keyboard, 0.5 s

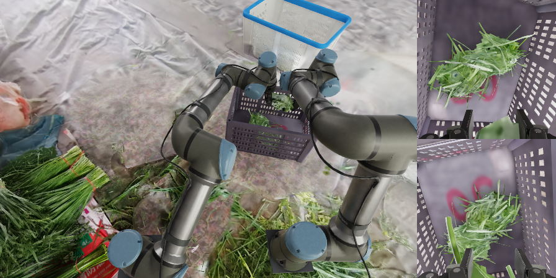R 430 897 807, -12 99 2, -41 -4 -91, 49. L 303 903 850, 20 96 18, 0 -18 98, 49. Camera 1237, -1 83 56, 100 1 0

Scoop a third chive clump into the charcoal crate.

R> d3 f16 w7 k1 x1 L> d3 f18 w7 k1 x1
